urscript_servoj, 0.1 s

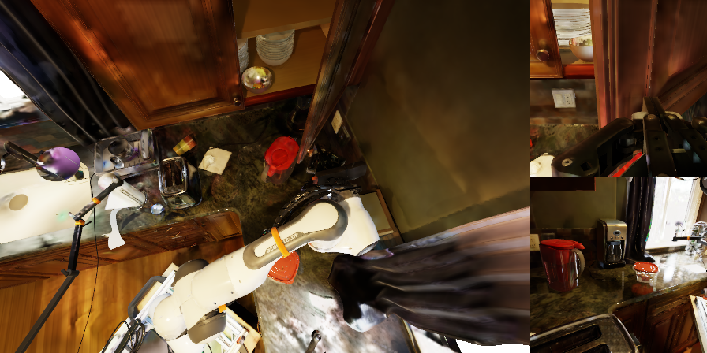R joints -9 16 -24 -68 87 98 97, 726 -98 628, 64 75 -18, 76 -65 0, 0. Camera 291 -193 1324, 34 23 -91, 57 -82 0
servoj([-0.1509, 0.2874, -0.4241, -1.1875, 1.5117, 1.7071, 1.6868])
rq_move(255)

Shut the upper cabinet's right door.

servoj([-0.1482, 0.2793, -0.4239, -1.1960, 1.5127, 1.7115, 1.6816])
rq_move(254)
